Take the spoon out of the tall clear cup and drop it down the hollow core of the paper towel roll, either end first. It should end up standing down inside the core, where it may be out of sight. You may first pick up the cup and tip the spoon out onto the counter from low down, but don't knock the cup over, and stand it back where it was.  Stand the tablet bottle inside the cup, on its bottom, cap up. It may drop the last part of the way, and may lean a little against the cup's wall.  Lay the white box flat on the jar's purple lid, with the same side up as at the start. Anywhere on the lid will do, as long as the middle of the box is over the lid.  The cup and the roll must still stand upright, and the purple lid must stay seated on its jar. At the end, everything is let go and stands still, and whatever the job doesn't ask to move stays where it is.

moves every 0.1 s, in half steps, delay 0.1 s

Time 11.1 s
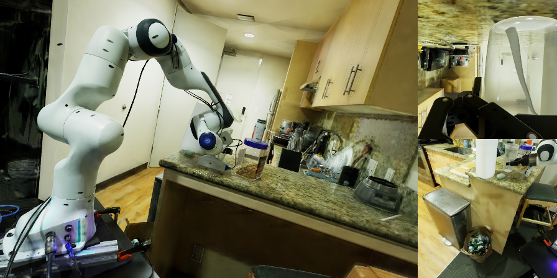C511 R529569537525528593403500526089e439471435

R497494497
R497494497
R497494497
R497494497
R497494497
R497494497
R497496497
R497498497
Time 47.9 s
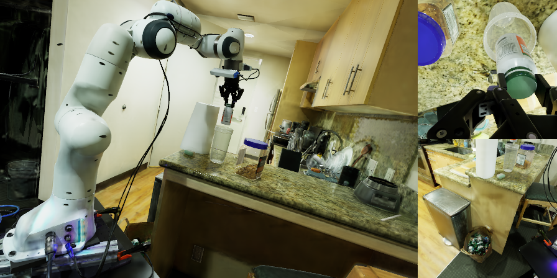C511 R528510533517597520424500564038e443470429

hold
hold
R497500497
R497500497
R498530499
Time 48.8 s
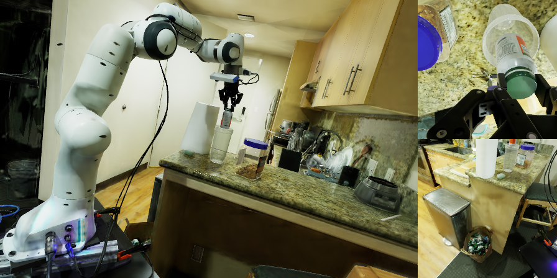C511 R528520534516597519423500564038e443470429

R495636494
R495610490
R493586487
R493564487
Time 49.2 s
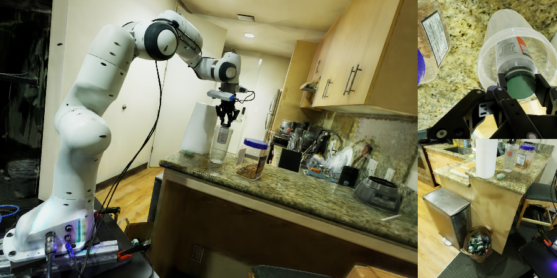C511 R529539535515597518423500564038e444470430

R495552490
R495534490
R497520491
R497508491503500497514
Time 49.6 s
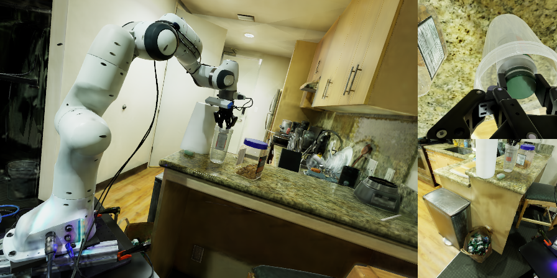C511 R528545534515597518423500564038e444470430

R499504491503500497510
R499502491503500497510
R499502491
R495504490
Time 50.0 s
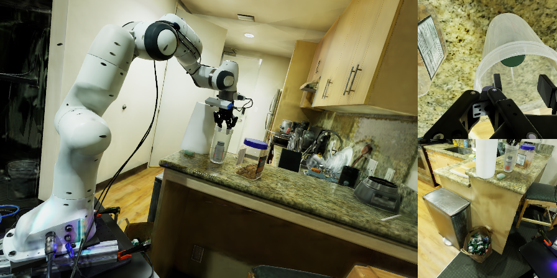C511 R529545535516597519423500564048e443470429

R493504487
R495500490
R496498492
R499498496
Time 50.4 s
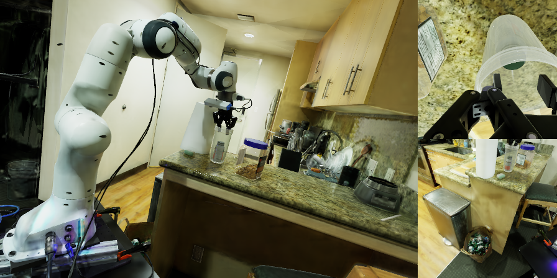C511 R528546533516597519423500564048e442469428

hold
hold
R503476503
R501448504
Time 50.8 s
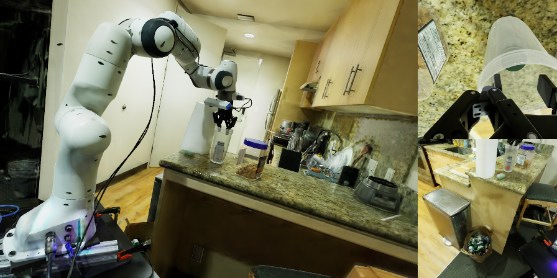C511 R528545533517597519423500564048e442469428

R498408506
R492376504
R448396505497496503508
R405430510494492506508
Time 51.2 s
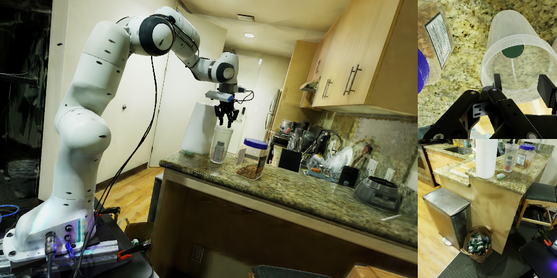C511 R527531532518596520423501564051e439467426

R372480514493490508515
R359514515491490508509
R367546509491490508514
R380562502491492508507
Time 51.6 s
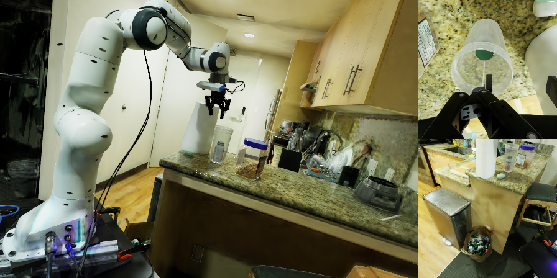C511 R512529535516597519420501559067e434465424

R401580503493492508511
R416594507494492506505
R431614512496492505509
R443628516496492505505
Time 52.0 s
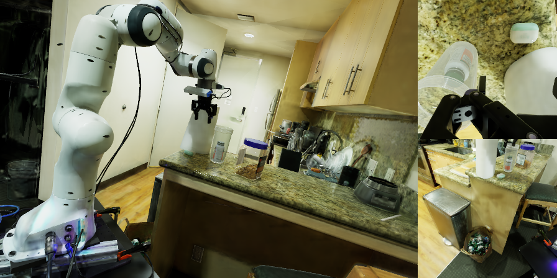C511 R497541536512598515416501555079e430464422

R457630516496494505507
R469626520496494505500
R481600521
R487576523
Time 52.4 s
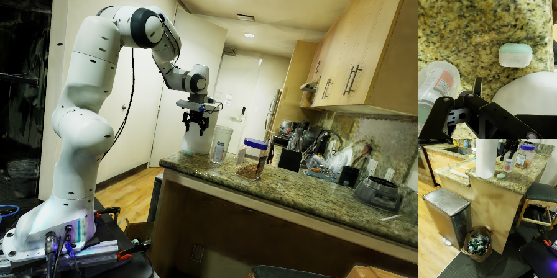C511 R490561536509599514414500551087e431465425

R493542521
R496518520
R498504518
R499500516
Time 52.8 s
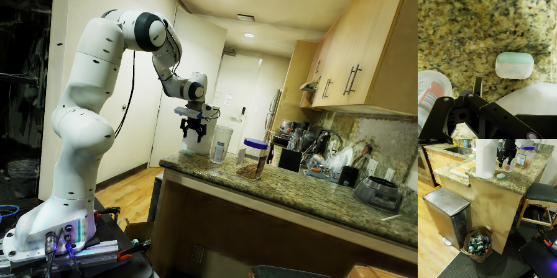C511 R489566537508599513413500550087e433466427

R497500516
R499502516
R500502515
R503502511
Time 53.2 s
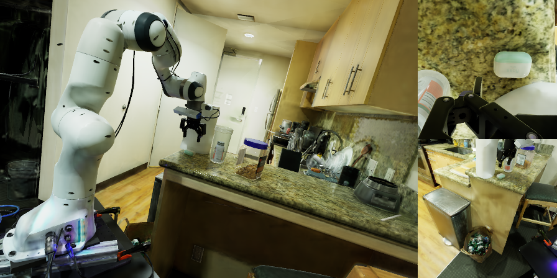C511 R489566538508599514414500551087e433466427

R504502508
R505500506
hold
hold
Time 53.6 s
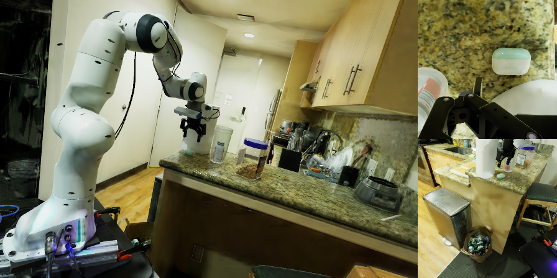C511 R489567539508599514414500551087e433467428

R499498496
R500500494
R500500494
R500500494
R498500493
R498500493
R500500494
R499498496
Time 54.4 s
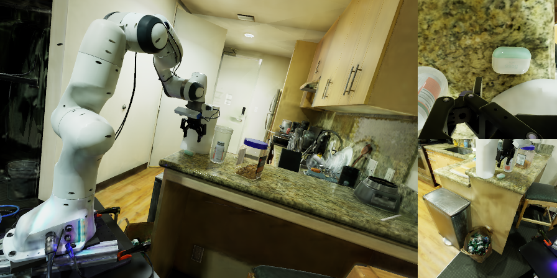C511 R489567539508599514414500551087e434467428

R499498496
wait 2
R502526501
R505552504
R506580508500500500494
R507598517502500501494
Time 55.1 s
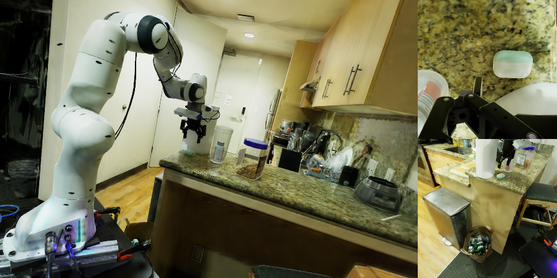C511 R489569538508599512414501551086e434467429

R508596521
R508586521
R506560521
R503540518
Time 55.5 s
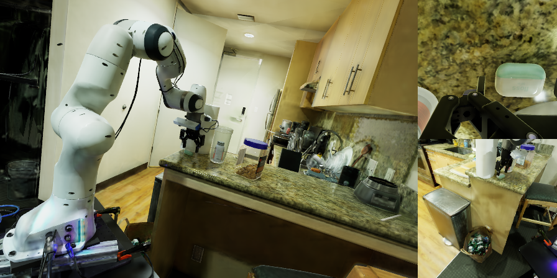C511 R490582539507599511414500550081e438470433

R502522515505500497460
R502510513505500497460
R500506513505500497460
R500506513505500497460
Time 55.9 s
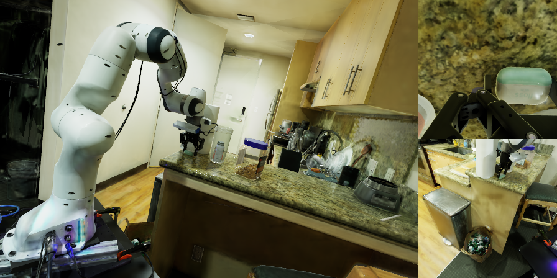C511 R491585540507599511413500550064e440471435

R500506513505500497460
R501506511505500497460
R500506508503502499460
R499506504
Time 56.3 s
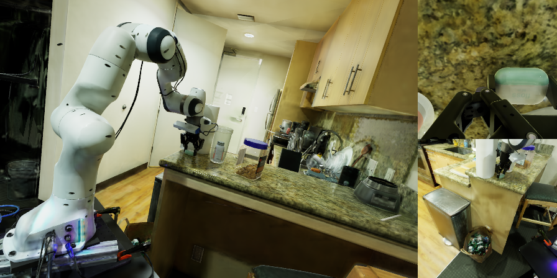C511 R491585541508599513413500550060e440471435

R499506502
R500506500
R500506500
R497478495
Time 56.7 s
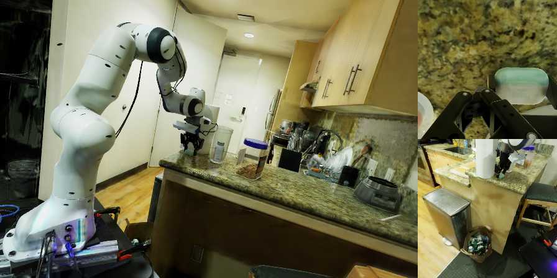C511 R491585541508599513414500551060e439471435

R495448490
R493396477
R489346463
R486310452
R482294442
R491306436
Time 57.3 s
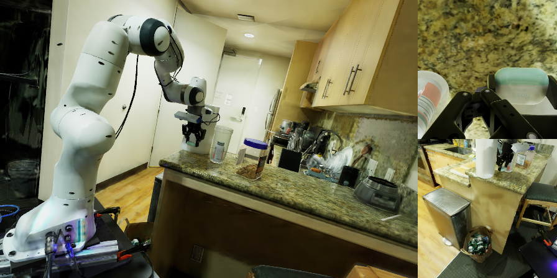C511 R491568539510599513415502552060e434467429

R499324435501496504490
R520350435500494506490
R535370435500494506490
R558394436500494508490
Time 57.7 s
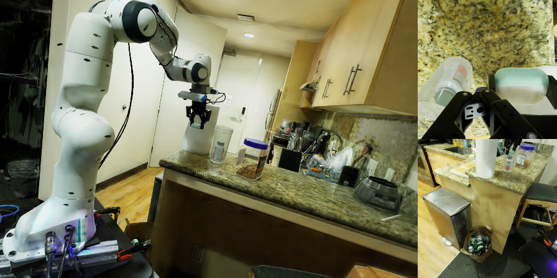C511 R495542529512598513415503552060e427463419

R573410439500494508490
R594430439500494508490
R609444440501494509490
R625460441501494509490
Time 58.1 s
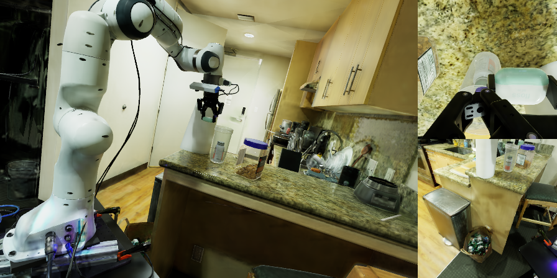C511 R508532520512598513415504553060e428462416

R637474444501492511490
R645486451501492511490
R649492460501492511490
R651502474501492509490
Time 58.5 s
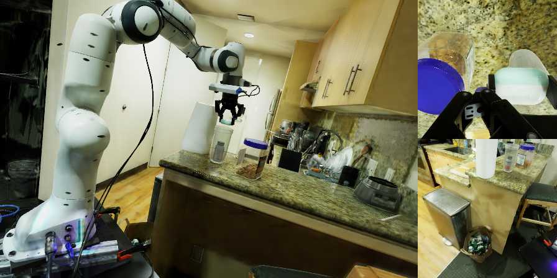C511 R530530509512599512416504553060e435464418

R652510483503492509490
R642518496503492509490
R633522504503492509490
R603516513504492508490
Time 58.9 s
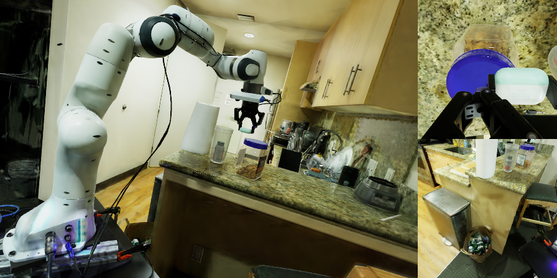C511 R556536502512599511416504553060e450471425

R576508519506492508490
R540492519506492508490
R516480516506492508490
R500472513506492508490
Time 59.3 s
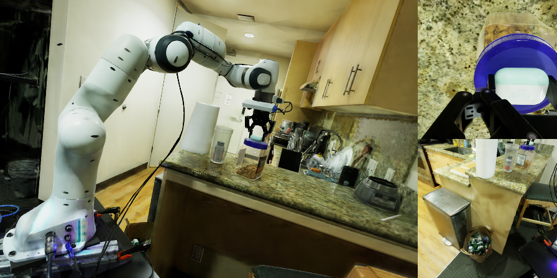C511 R566540503511599510415504553060e459478429

R493470508506492506490
R492472506506492506490
R490476505506492508490
R492482504505494506490
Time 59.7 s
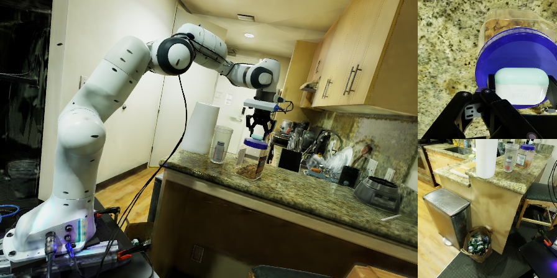C511 R566538504510599512414503552060e460479430

R497490501503496505490
R499498502
R499502504
R499504504
